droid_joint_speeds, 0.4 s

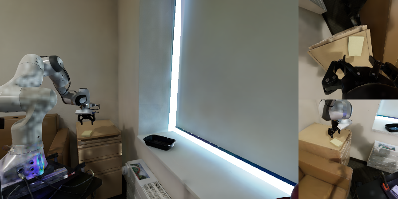R joints 50 47 -24 -98 34 148 -28, 627 330 88, 15 9 -99, -54 84 -1, 89. Camera -364 -818 519, 88 45 -13, 46 -89 2

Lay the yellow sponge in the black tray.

[0.00, 0.00, 0.00, 0.00, 0.00, 0.00, 0.00, 0.00]
